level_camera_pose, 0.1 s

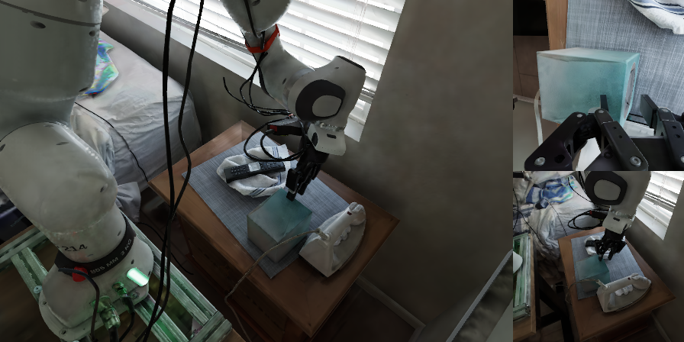R 100 665 501, -26 93 -27, 63 38 68, 42. Camera 792, 0 76 66, 100 0 0
R525666375474593473563538568042

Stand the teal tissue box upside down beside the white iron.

R525669373472592473566538565042
